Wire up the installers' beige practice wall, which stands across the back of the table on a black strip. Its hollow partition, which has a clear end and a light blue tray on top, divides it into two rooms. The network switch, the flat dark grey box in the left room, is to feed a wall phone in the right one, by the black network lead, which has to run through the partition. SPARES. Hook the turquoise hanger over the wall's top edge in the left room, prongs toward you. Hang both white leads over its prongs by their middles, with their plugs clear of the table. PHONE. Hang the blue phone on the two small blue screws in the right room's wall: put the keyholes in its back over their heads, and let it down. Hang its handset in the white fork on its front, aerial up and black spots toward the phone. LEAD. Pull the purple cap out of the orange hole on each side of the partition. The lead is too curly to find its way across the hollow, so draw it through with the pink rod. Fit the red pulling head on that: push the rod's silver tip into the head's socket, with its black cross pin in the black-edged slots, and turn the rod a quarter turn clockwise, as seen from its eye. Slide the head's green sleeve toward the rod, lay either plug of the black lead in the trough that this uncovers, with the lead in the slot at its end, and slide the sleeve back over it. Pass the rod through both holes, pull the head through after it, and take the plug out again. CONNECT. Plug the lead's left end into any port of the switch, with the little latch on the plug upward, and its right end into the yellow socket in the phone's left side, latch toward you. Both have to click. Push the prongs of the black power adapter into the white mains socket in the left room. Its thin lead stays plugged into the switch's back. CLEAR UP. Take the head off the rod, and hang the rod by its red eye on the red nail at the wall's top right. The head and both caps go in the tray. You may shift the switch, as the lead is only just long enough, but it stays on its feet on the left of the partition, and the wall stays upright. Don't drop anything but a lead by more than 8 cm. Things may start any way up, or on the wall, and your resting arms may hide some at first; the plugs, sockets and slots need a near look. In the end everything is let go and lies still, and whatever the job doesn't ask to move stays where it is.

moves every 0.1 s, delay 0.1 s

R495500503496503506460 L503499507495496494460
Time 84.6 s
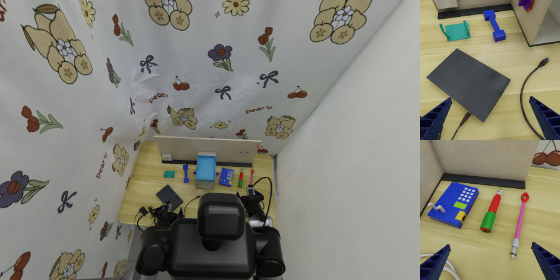C558 R563825358491557582599498512104e571784237 L451828335514559579598502481103e434765218

R491500507492505513460 L507499514491493489460
R488496511492506516460e515510528 L509494521491492487460
R490497511491506515460e521507529 L508495520490492487460e489529533
R489499509490505514470 L507495521490492487470e484527537
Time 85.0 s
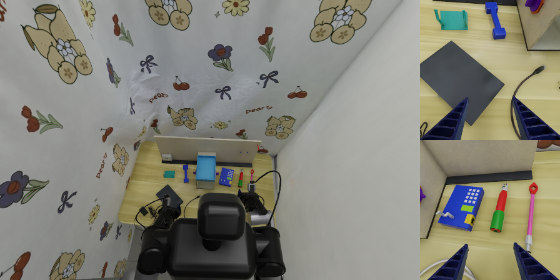C558 R559825360486564576598518503050e573787244 L454828339516568572598484493051e435774226

R489498510491506514486 L508495521490492488485
R489498510491507514500e513504529 L508496520490491488500
R489499510490507514500e519501530 L509496520490491488500e489519543
R489499510489506512500 L507497520489491488500e484515546
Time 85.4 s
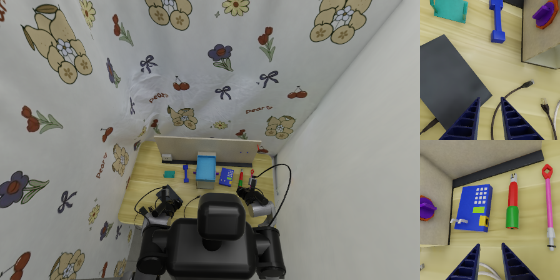C558 R554825363478570568592538490029e577790256 L458827346521575562594466510028e432784242

R489499510489507512500 L507497520489491490500
R488498511489508512500e506500531 L507497520489490490500
R489499510488509512500e510498530 L509496520489489490500e495508545
R489499510488508511500 L507497520488489491500e490503546
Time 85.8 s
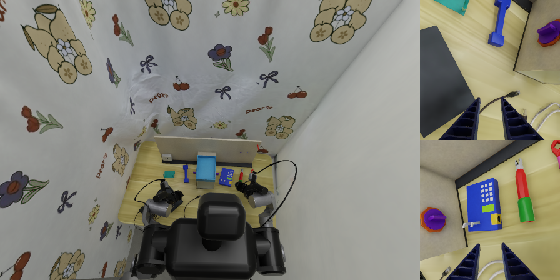C558 R549825367472576559581551473029e579790268 L461826354525582552584455530028e430790260

R488499509487508511500 L508498520488490491500
R488499510487509510500 L508498520488489491500
R488498510487510509500e506493529 L509497519488488491500e495496541
R487498510487510509500e510491528 L509497519488488492500e490492540
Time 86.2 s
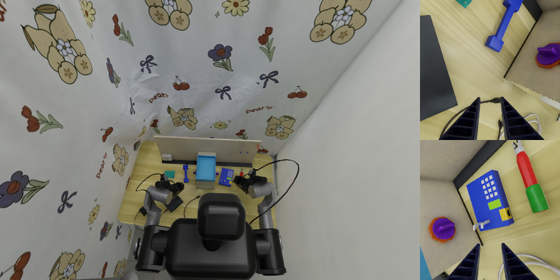C558 R545824371467581548568556452029e578790281 L465825361529587541571452552028e430791277

R489500510487509508500 L506498519487489493500
R488500509486510508500 L508498519487489493500
R488499509486510508500e502490527 L508498520487488493500e499488535
R487498509487510507500e506487526 L510498519487488493500e494485534
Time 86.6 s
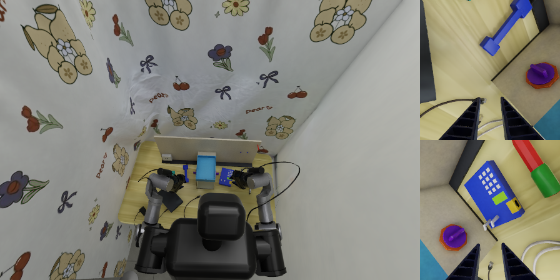C558 R540824375463585537552553433029e579786292 L468825369532590529554457572028e430788293

R490500510486511505500 L506498519487488494500
R487499509486511506500 L508498518487489494500
R487499509486511506500e499486525 L509498519486488494500
R488499509486511505500e502484524 L510497519486488494500e499479532
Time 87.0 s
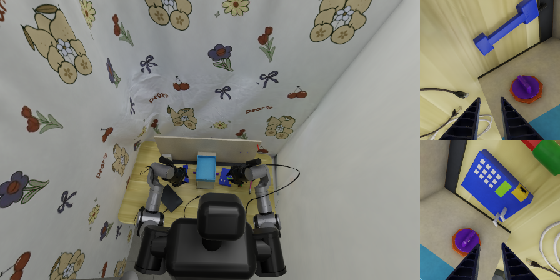C558 R535823378459588526535541416029e578782302 L471824376536591518537468588028e430782306

R490500510486511504500 L510497519486488493500e495476531
R487499508486511504500 L505499519486488495500
R488499508486511504500 L507499518486489495500
R493499506491507502500e504487514 L506498511491493497500
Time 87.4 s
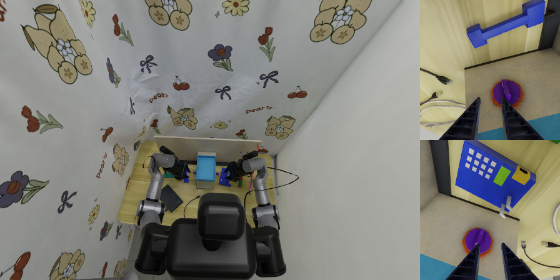C558 R530823382457589515517525405029e577776311 L475823384542590506518485597028e432774318

R494500505493506502500e507487512 L506498509493494497500
R496501504492506501500 L506499510492494497500e500481516
R494500504492506502500 L505498511492494497500e499479517
R494499503494505502500 L499500508494495499500
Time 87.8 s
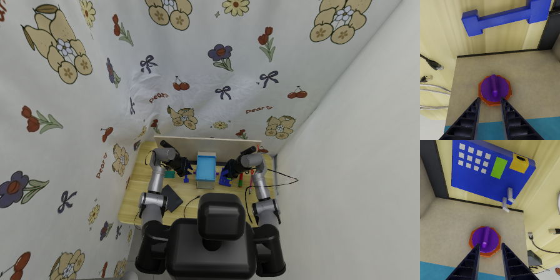C558 R528823384456589509507514401029e577772317 L478822388547588499509496600028e434767325

R495499503495505501500 L501500503497497499500
R495499503495504501500e502490508
R495500503494504501500e503489509
R498501503494505501500
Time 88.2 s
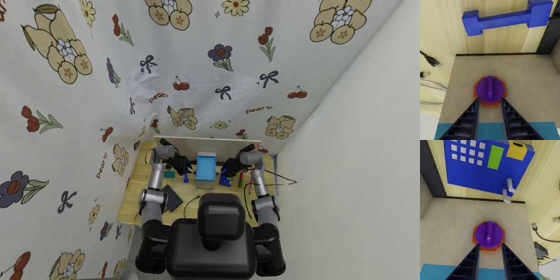C558 R525822386454589505500506400029e575769320 L478822389547588498505500600028e435764327

R496500503495505501500 Le494495501
R496500503496503501500 Le493495502
R497500502 L496501501
hold
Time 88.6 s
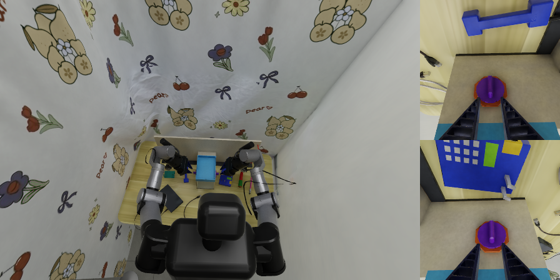C558 R524822387453588502495500400029e574766322 L478822389547588498505500600028e433763327

hold
hold
hold
hold
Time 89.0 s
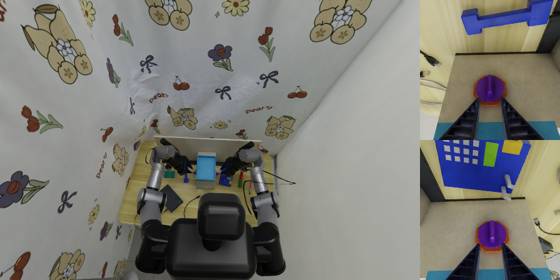C558 R524822387453588502495500400029e574766323 L479822389547588497505500600028e433763327

hold
hold
hold
R496507499 L504507499
R493513499 L507513499
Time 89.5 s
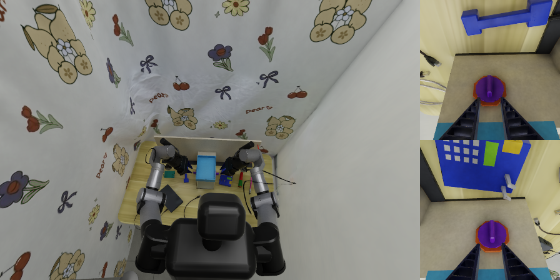C558 R524822387453588502495500400029e574766323 L478822390547588498505500600028e433763327

R494515498 L508516497
R498510498 L504510498
R499508498 L503508498
R498509499 L504508499
